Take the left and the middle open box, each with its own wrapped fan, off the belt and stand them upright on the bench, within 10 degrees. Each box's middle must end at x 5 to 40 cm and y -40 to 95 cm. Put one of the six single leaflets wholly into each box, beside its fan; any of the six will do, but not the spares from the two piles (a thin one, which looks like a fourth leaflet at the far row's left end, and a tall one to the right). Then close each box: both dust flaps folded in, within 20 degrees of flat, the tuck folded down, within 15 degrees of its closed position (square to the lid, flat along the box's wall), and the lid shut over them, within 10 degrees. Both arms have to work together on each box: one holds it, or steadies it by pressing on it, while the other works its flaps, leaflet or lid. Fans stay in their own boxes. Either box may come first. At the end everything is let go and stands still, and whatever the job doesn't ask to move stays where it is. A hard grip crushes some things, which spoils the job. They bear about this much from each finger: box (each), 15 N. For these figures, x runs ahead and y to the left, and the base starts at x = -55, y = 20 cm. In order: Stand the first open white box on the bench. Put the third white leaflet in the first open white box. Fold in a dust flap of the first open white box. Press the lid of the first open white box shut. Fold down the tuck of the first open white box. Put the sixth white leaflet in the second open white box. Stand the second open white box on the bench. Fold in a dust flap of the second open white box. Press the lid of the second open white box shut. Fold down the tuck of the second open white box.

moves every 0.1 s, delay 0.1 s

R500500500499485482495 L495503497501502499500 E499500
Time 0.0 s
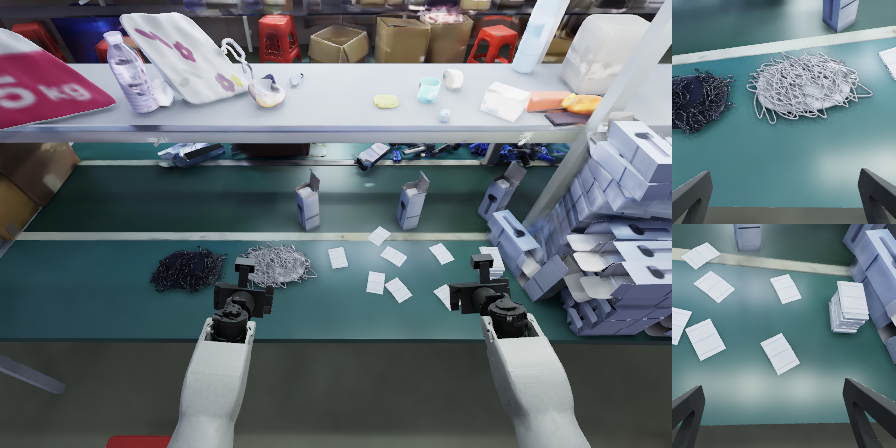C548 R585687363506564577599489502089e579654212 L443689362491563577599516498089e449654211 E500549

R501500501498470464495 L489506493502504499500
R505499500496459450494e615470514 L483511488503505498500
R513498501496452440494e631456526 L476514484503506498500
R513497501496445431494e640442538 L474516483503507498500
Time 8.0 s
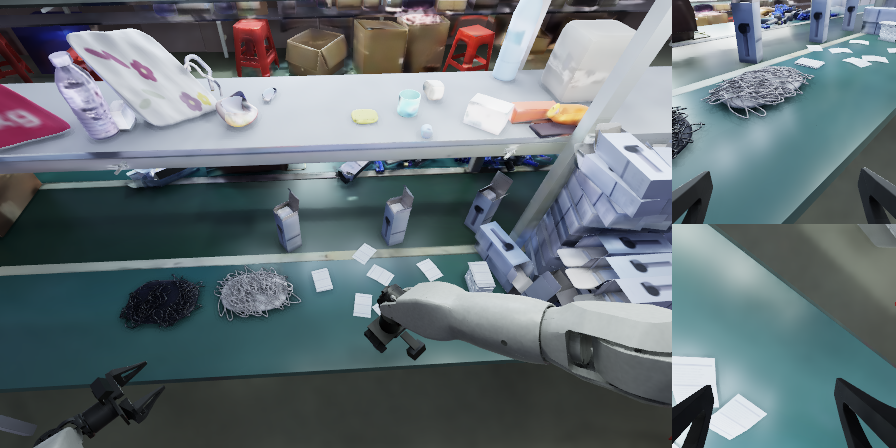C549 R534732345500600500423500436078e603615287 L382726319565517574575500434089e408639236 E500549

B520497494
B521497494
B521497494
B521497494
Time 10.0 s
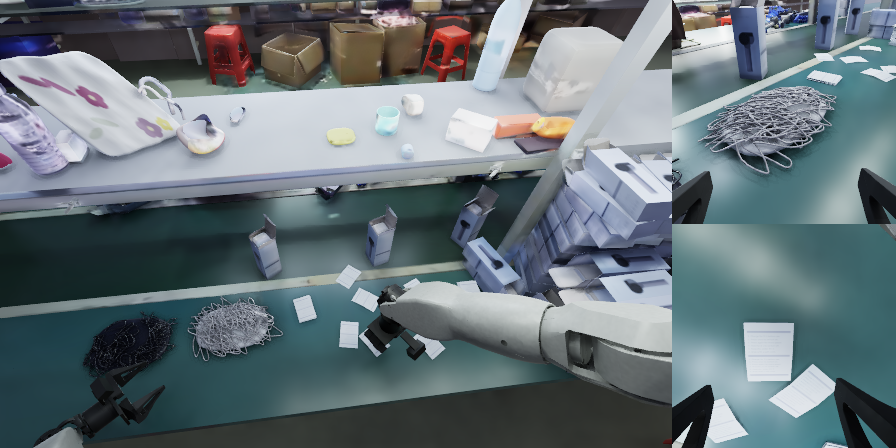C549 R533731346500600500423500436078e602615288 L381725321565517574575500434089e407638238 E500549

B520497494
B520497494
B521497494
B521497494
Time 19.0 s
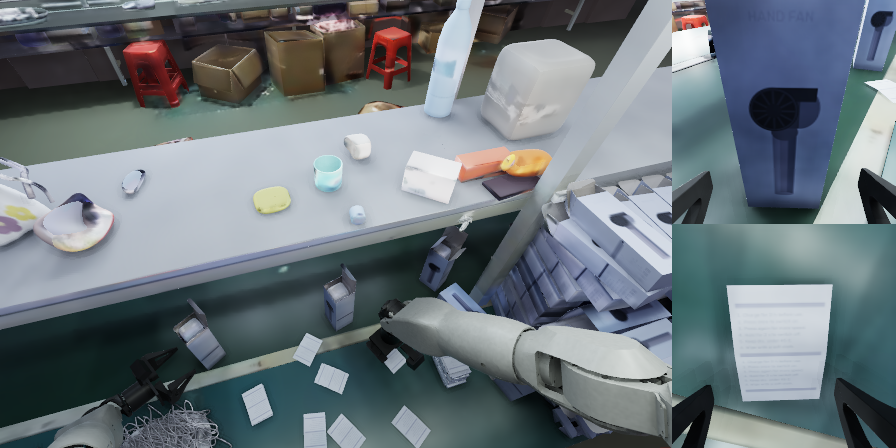C548 R539742341501600500424501435078e598620279 L400727327564518574576499435089e420632248 E500549

R497506500 L515504519
R498506501 L515504516
R498505500 L513504510
R497505499 L510504507
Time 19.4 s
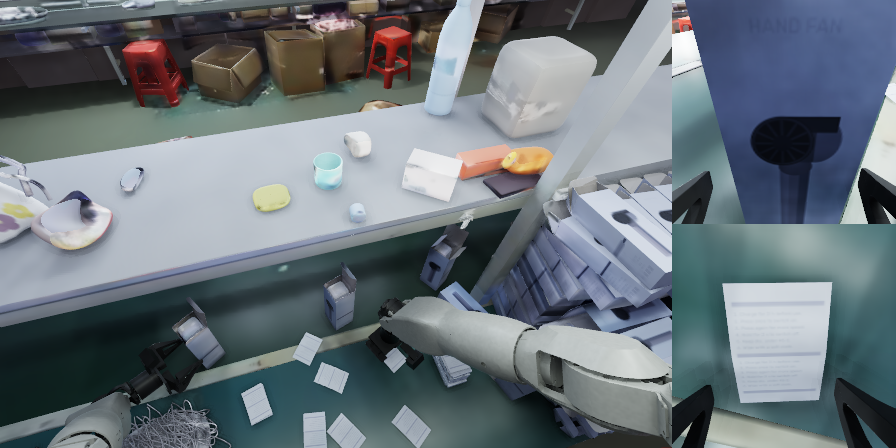C550 R536747340500600500423501437078e595625277 L401731334566518573574500432089e418636253 E500549

R498504499 L508504506
R500504500 L508503507
R501504500 L508503507
R500505500 L507503505
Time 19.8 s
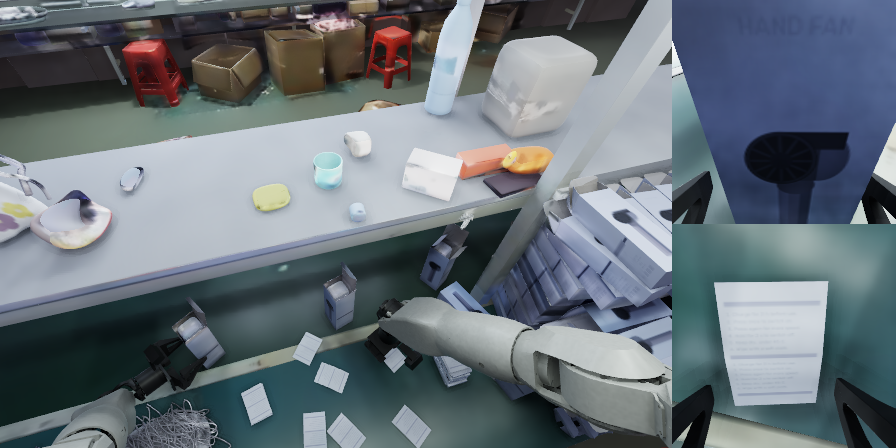C550 R536747340501600500423501437078e594626277 L403731336566518573574500433089e419636254 E500549

R499505500 L505503503
R499505499 L504503501
R499504499 L503503501
R500504500 L503503501
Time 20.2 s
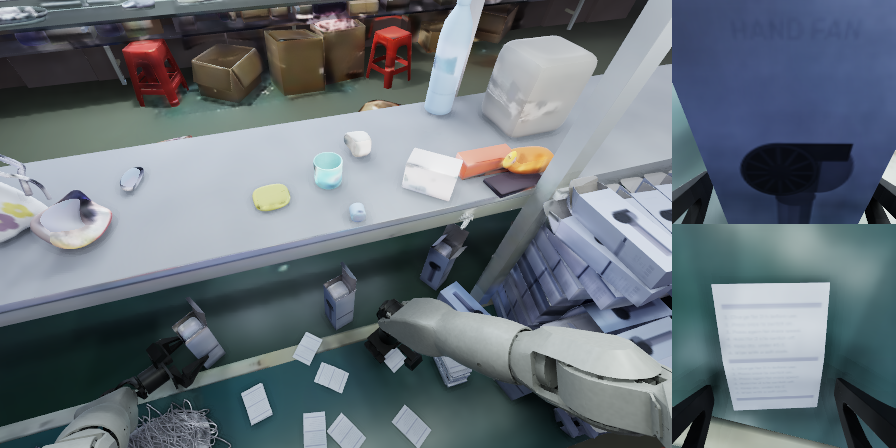C550 R536748340500600500423500437078e593626277 L404731337566518573574500433089e419636254 E500549

R500504500 L502502501
R500503500 L500502501
R499502500
R499503500 L500502500
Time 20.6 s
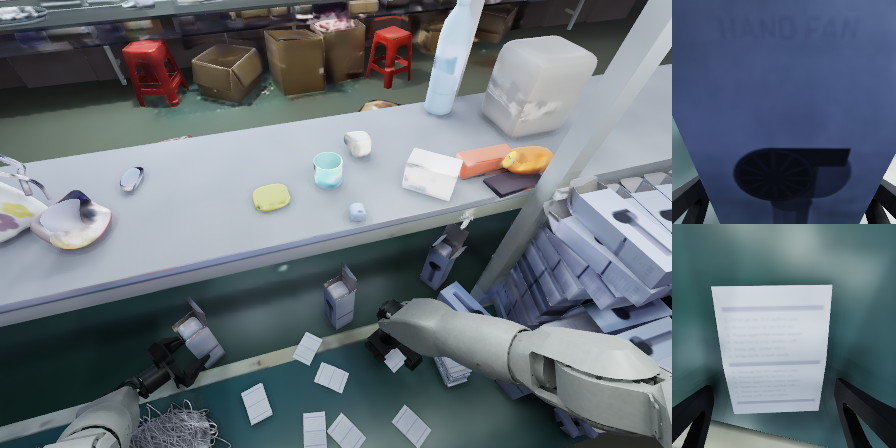C550 R536749340501600500423500437078e593626277 L405731337567518572574500432089e419636254 E500549

R499503500
R499502500 L499502500
R499502500 L500502500
R499503500 L500502500
R499502500 L500502500
R500502500 L500502500
R500502500 L500502500
R499502500 L500502500
R500502500 L500502500
R500502500 L500502500
R500502500501501501495 L500502500500500500495
R500502500501501501495 L500502500500500500495
R500503500500500501494 L500502500500500500494
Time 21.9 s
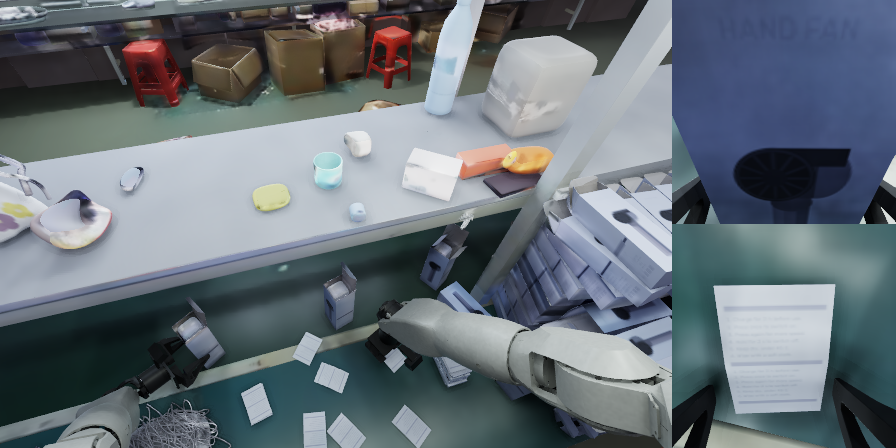C550 R536749341501600501423501437074e593626277 L405731337567518572574500432086e419636254 E500549

R500503499499500500494 L500502500500500500494
R500502499499500500494 L500502500500500500494
R498502498499500500494 L500502500500500500494
R498502497499500500494 L500502500500500500494
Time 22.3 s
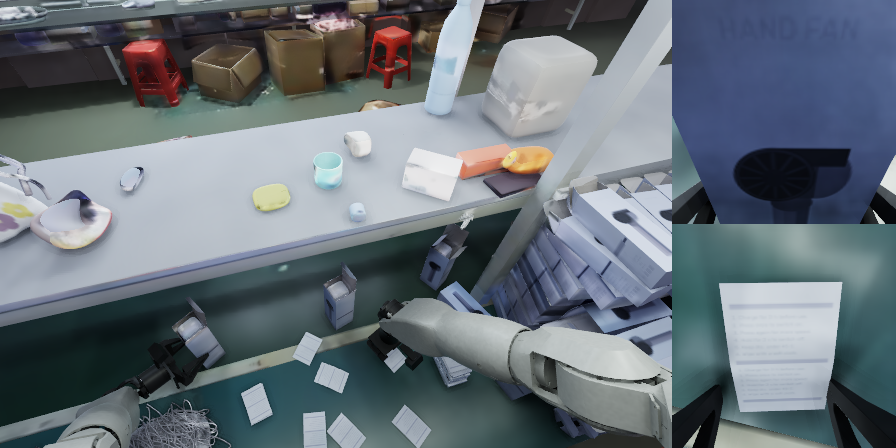C550 R536749341501600501423501437066e593626277 L405731337567518572574500432076e419636254 E500549

R499502498499500500494 L499502500500500500494
R500502498499500500494 L500502500500500500494
R499502498500500500494 L499502501500500500494
R498502498500500500494 L499502501
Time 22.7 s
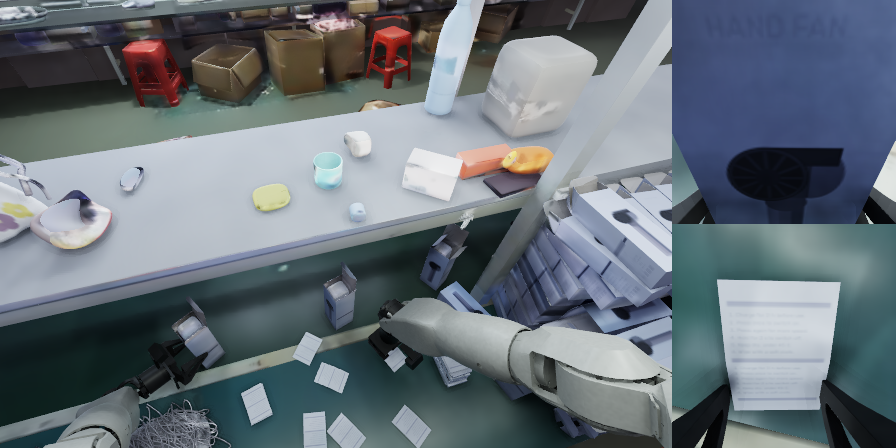C550 R537749341501600501422501437057e593626277 L405731337567518572573500432068e419636254 E500549

R499502498500500500495
R500502500
R500502500
R500502499
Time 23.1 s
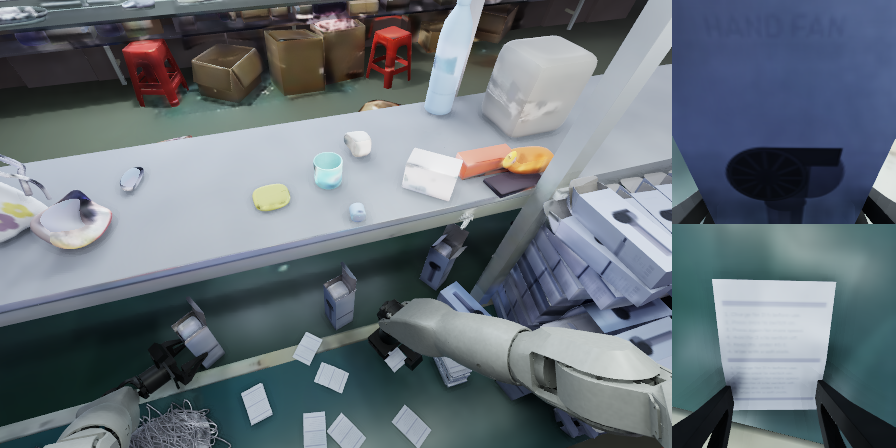C550 R536749341501600501422501437052e593626277 L405731337567518572573499432067e419637253 E500549

R500502500
R500497500 L499494500
R501492500 L500486500
R500481499e517496501 L500474500e498535412
R502472503e524494502 L502464497e496536402
R508472509 L504461489e494529406
R513474513 L505455487e493521414
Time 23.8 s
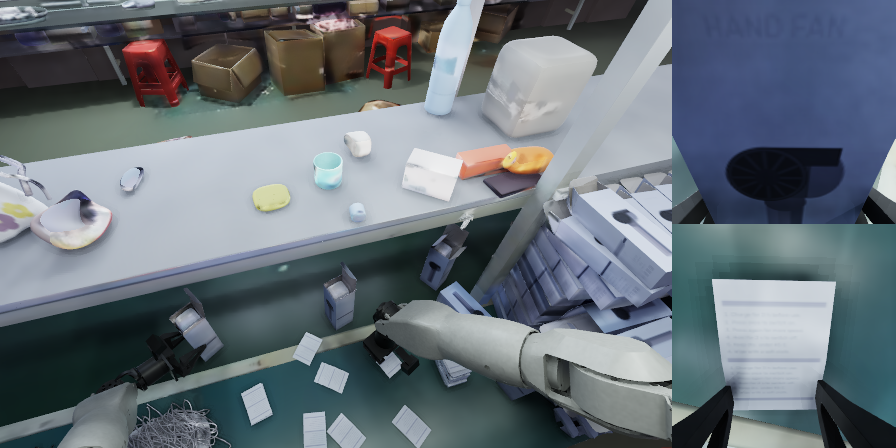C550 R532743336498600498423497436052e598625277 L404726340566518573574499433067e419641241 E500549

R509483511 L505461490e494514435
R506493508 L505470492e495508455
R504499507e500496505 L502482495e496504476
R504499507 L498495496
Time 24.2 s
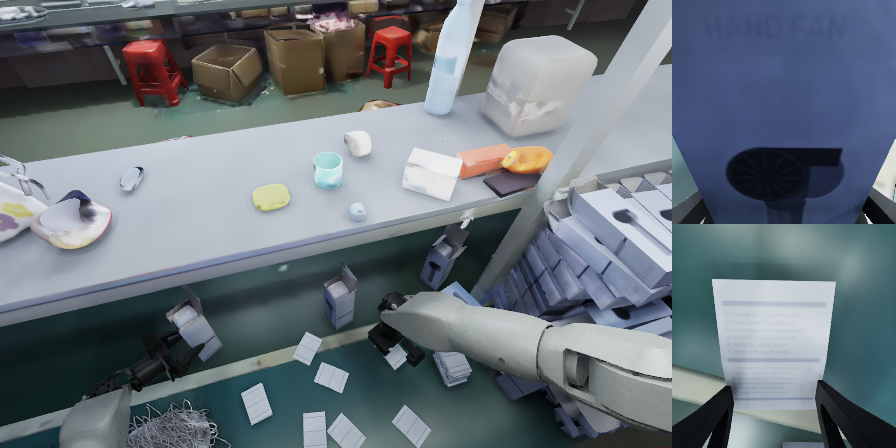C550 R535737338499600499422499437052e602623277 L407717338567519572573498432067e419646224 E500549

R504498508 L497499499
R504497511 L498498499
R504499507 L499498500
R502501503
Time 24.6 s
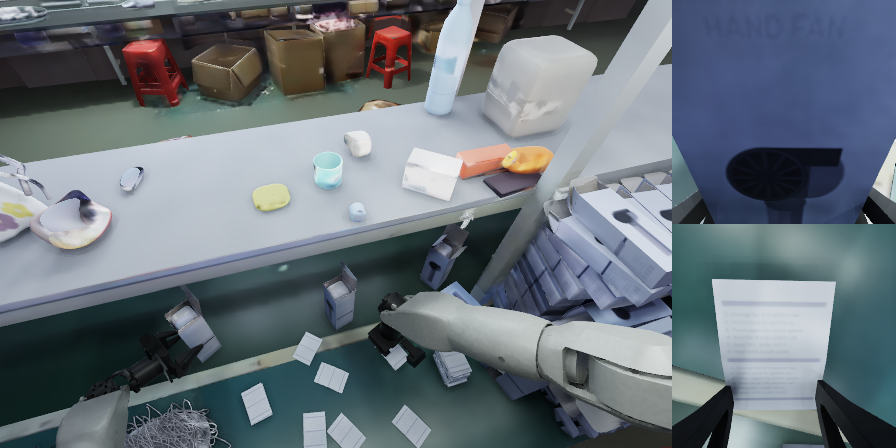C550 R535736339500600500422499437052e602622278 L406716337567519572574498432067e418646222 E500549

R501502501
R501502500
R501502500
hold
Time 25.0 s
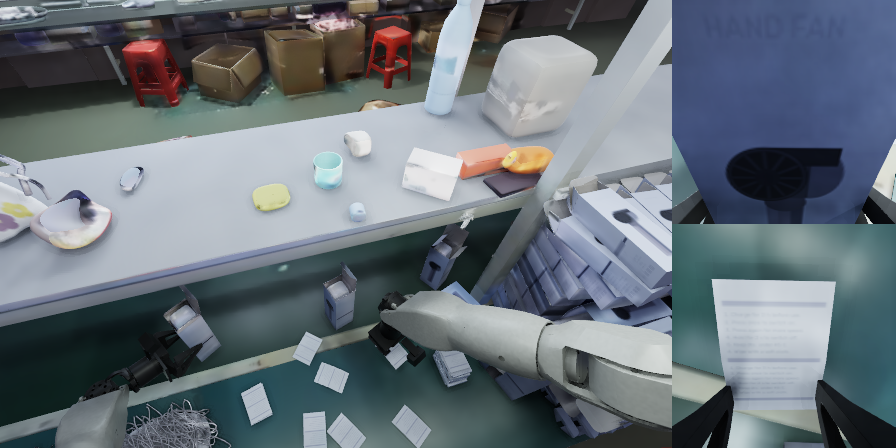C550 R535736339500600500423500437052e602622278 L406716337567518572574499432067e418646221 E500549

hold
L500502500
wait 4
L514501498498500499500
L530501496497500498500
L528502497
R500494499502500503500 L532507492496502499500
R500485498505500506500 L538508492495502499500
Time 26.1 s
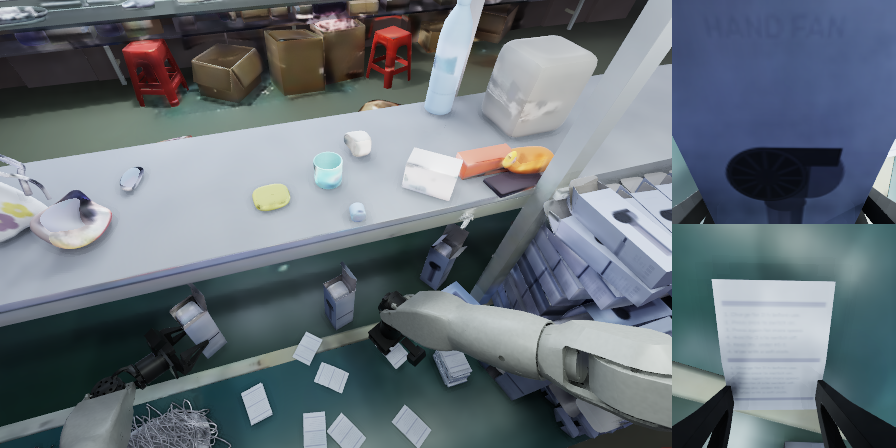C550 R535736339500600501423500437052e604621278 L412713338567519572574497432067e420647216 E500549

R502481496506501507500 L540503494496501498500
R506480496507501507500e534489492 L542504494496501498500
R504479493508501508500e534488491 L542503494496501498500
R503477491508500508500 L541502494496501498500
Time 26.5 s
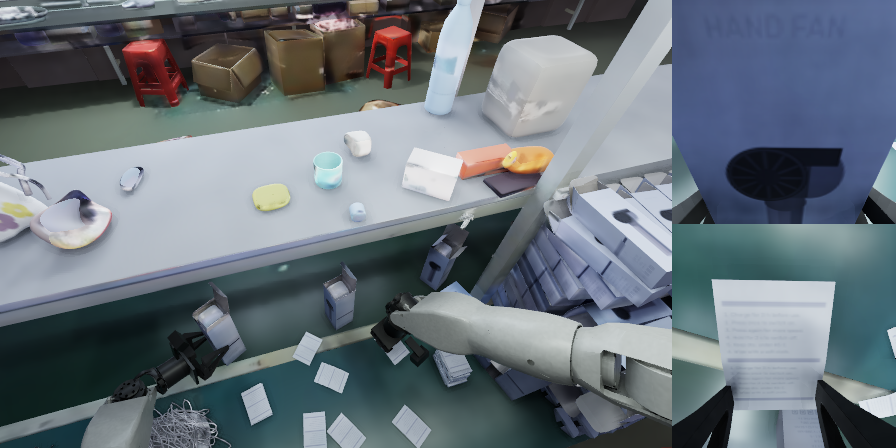C550 R534727339489599511422499437052e614618275 L426714335568522570573491432067e424649209 E500549

R502475495509501509500 L541503494496501498500
R503476495509501509500 L541503494496501498500
R503477493508501509500 L541503494496501498500
R503478492508500508500 L541502495496501498500
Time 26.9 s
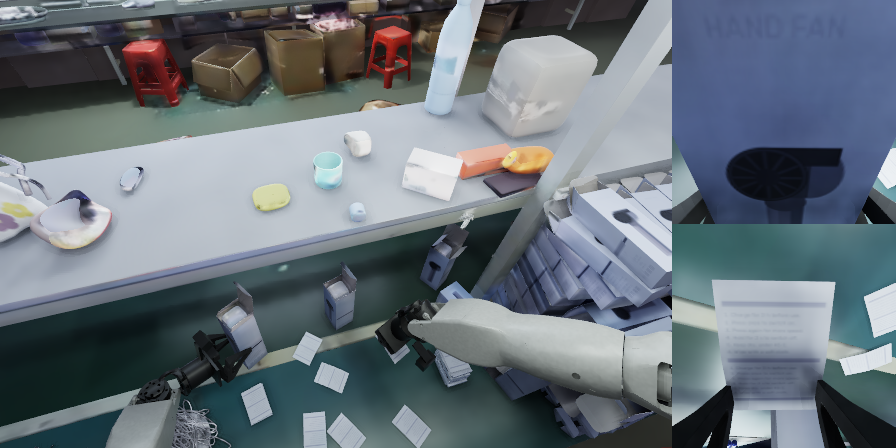C550 R533716337476594524422496438052e626614270 L441714333570525568572486432067e430650204 E500549

R503477493508500508500 L541502495496501499500
R502476494508501509500 L541502495496501499500
R502476494508501509500e522498478 L542501494496501498500
R502477493508500508500e520499477 L541501494496501498500
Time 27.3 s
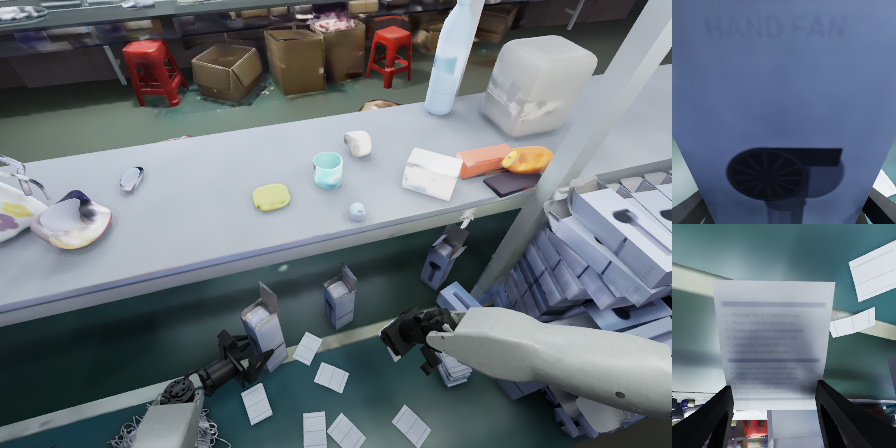C550 R533705336465587536422495438052e635611264 L455714332571527565571481432067e435652200 E500549

R502479489508500508500 L541501494496501498500
R501480488508500509500 L541501495496501498500
R501478491508500509500 L541501495496501498500
R502477494508501508500 L541501495496501498500
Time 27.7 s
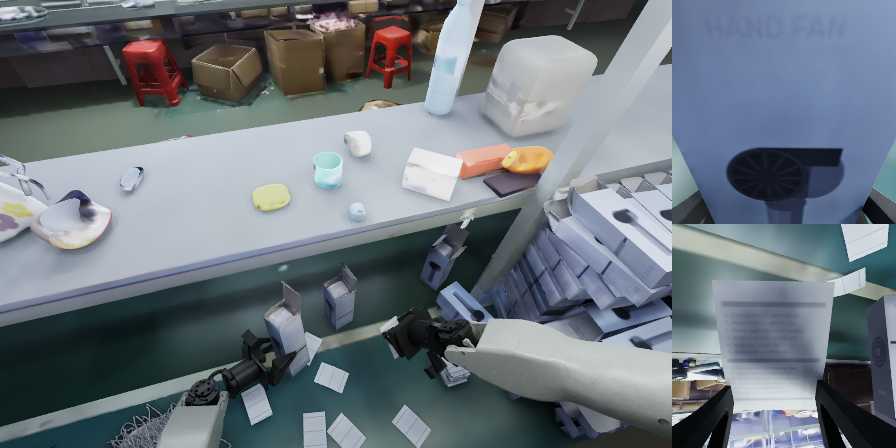C550 R533695333455577546422493437052e642609256 L470714330572529563569475433067e441653197 E500549

R502475494508501509500 L541501496496501498500
R501475494508500509500 L542501495496501498500
R502478492508500508500 L542500495497501499500
R501478493508500508500 L542499495497501498500
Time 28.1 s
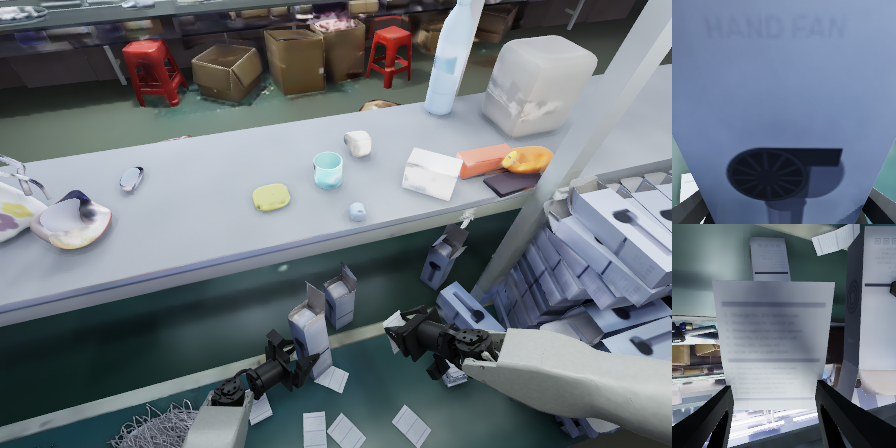C550 R533684331447564556423491437052e648606250 L485714328573531561568470433067e447653195 E500549

R500476493508500509500 L541500495496501498500
R500476493508500509500 L541500495496501498500
R500472493510501510500 L541499496496501498500
R500469492511501511500 L542499496496501498500
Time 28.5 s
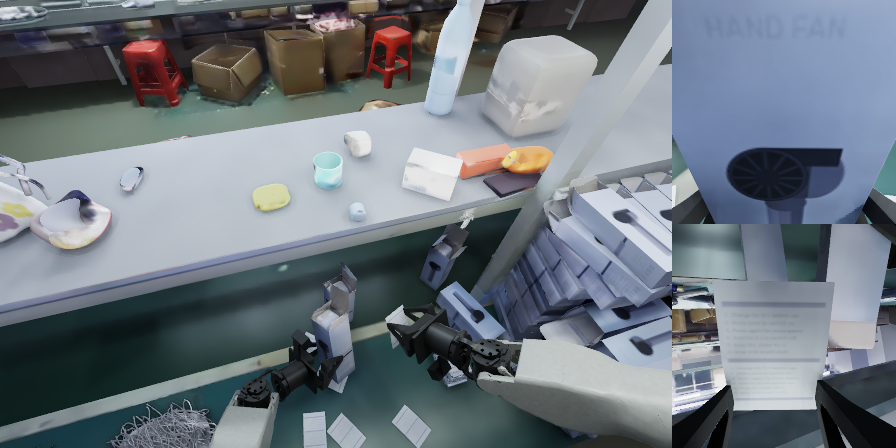C550 R532673330440549563424489436052e652603245 L500714326574533558567465435067e454654194 E500549

R500480493507500507500 L529500497
R498481495508500508500 L515499499
R494473497511501511500 L504500501
R485473500512502514500
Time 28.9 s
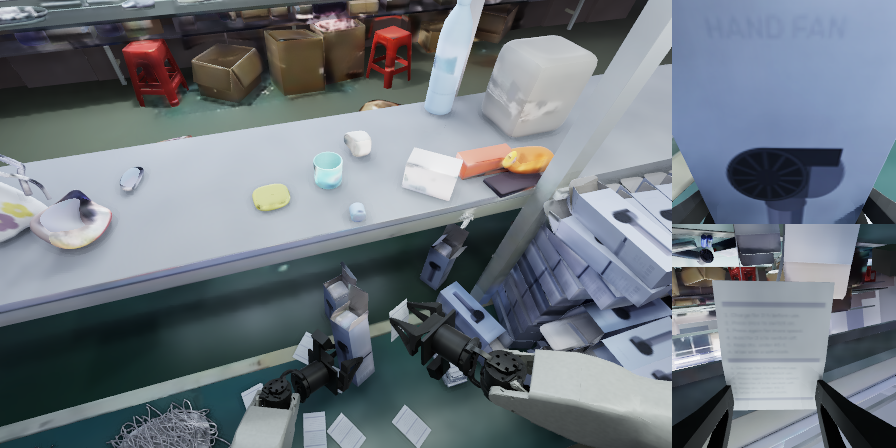C550 R532661328435530570425488435052e654602242 L510713325576533557565461435067e459654194 E500549

R477478501511502514500
R468491508508502511500 L502502500
R463501512505502509500 L502501500
R463504515505502508500
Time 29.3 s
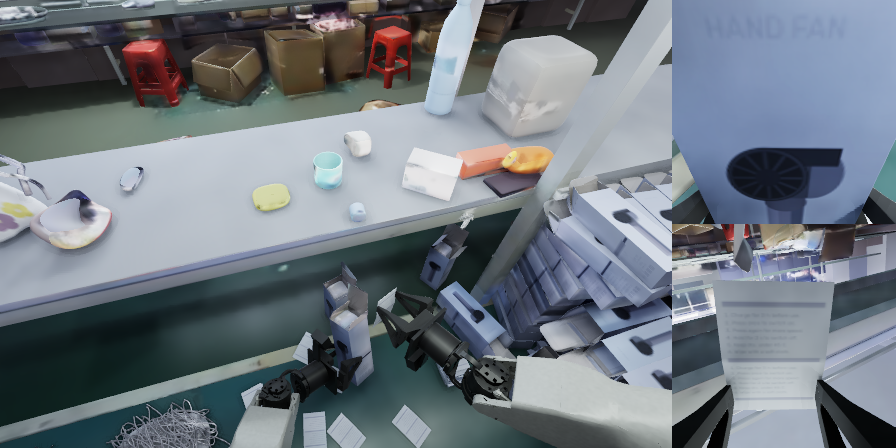C550 R523653330434509575425484436052e649608243 L510713325575533557566462435067e459654194 E500549

R468509515501502508500
R475515515498502506500
R481515514497502505500e479514516
R489510508498502503500e488506513
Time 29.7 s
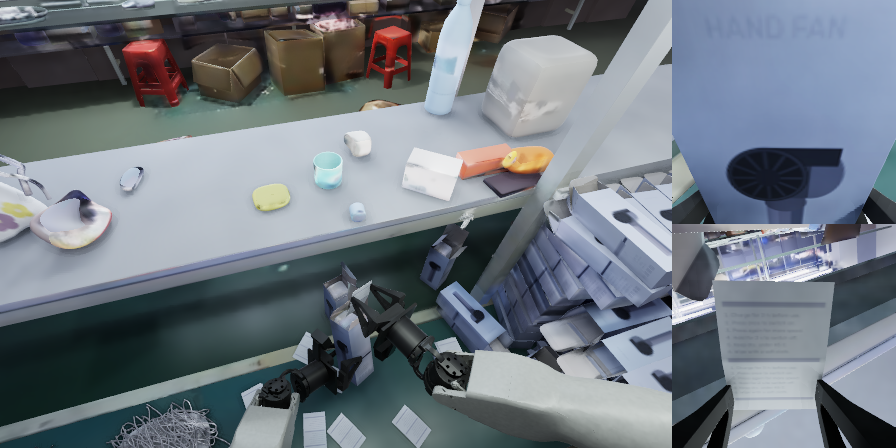C550 R512657336436502577425477438052e639618249 L510713325575534557566462435067e459654194 E500549

R496510503
R504509504500501502500
R505513501
R504513499498501501500
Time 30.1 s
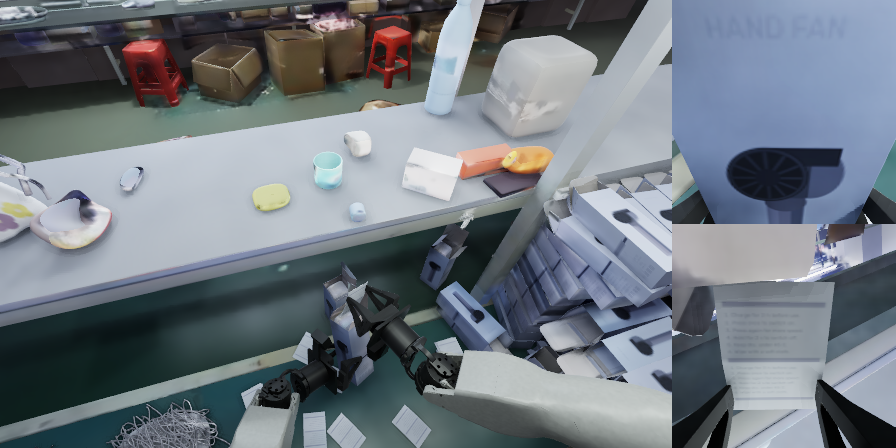C550 R511660338438501578424474440052e636619251 L510713325575534557566462435067e459654194 E500549

R502511498
R501510498 L500502500
R501510499499500501500e499500504
R502510499e499500504
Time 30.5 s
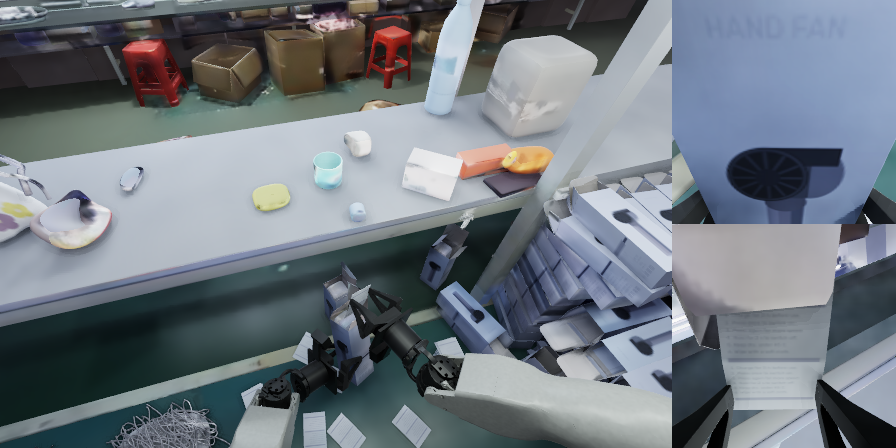C550 R513664338439502579424472441052e636620250 L510713325575534557566462435067e459654194 E500549

R501508499
R501501503 L499502500
R500500502
hold
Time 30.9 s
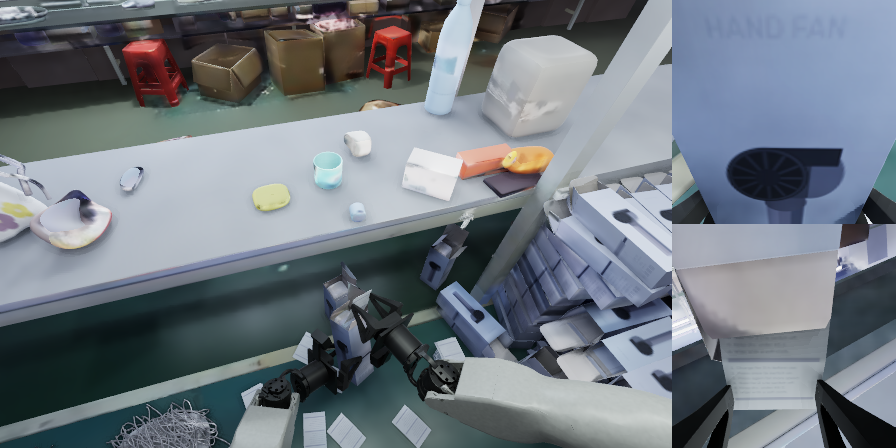C550 R513666337439503579424471442052e635620251 L510713325575534557566462435067e459654194 E500549

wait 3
R499502500
R500502500
hold
R500502500
hold
R500502500
R500502500
R503506501496502503500
R506509502493504505500 L500502500
R506510500495503503500
R503512497497500500500
